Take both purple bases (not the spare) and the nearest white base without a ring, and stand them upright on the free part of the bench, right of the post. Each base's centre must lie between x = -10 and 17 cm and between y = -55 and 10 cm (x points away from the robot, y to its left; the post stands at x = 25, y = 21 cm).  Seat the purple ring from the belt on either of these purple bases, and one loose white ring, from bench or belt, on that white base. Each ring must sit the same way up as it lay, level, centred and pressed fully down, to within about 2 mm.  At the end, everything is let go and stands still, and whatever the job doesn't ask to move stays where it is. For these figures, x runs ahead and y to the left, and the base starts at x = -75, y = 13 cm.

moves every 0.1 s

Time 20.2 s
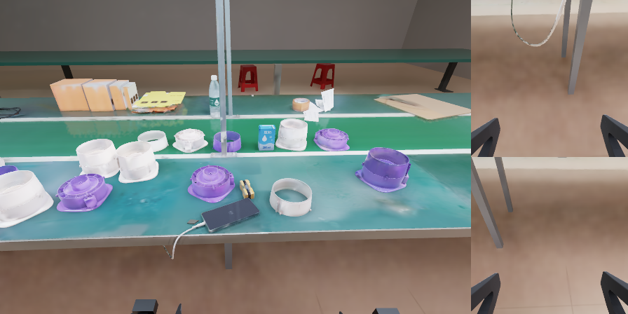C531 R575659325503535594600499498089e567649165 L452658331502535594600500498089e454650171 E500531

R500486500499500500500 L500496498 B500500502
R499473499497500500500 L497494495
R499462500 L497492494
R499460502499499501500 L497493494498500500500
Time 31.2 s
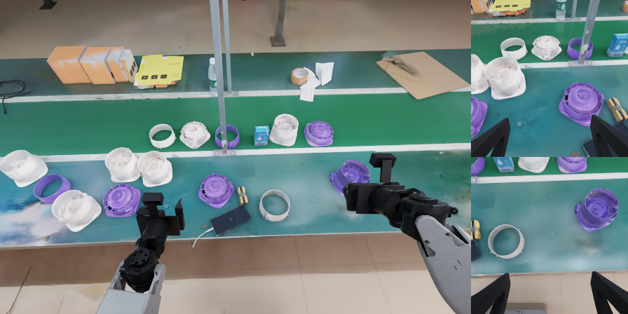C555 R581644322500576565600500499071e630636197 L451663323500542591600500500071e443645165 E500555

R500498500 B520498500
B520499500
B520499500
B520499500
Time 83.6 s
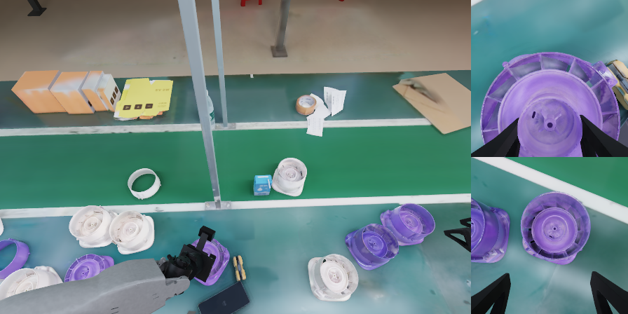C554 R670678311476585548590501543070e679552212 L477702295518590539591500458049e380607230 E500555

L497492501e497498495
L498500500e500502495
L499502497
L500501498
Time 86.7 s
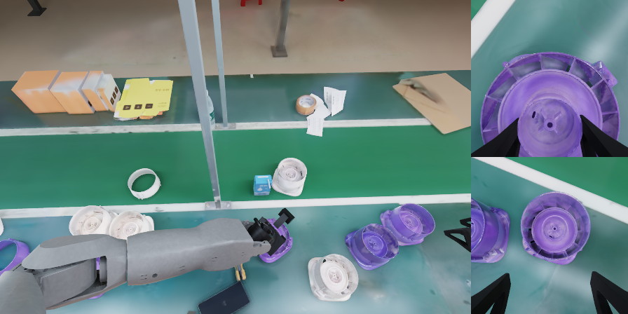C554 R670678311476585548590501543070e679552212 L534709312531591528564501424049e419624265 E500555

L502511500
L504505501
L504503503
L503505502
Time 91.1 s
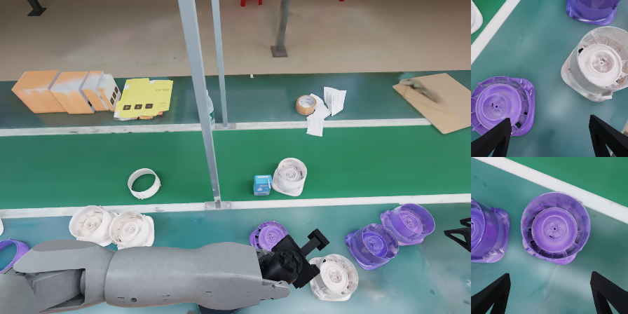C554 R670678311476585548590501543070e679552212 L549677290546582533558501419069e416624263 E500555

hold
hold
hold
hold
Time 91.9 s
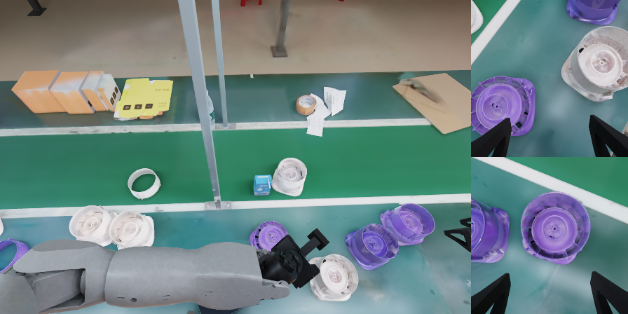C554 R670678311476585548590501543070e679552212 L549677290546582534558501419069e416624263 E500555

done
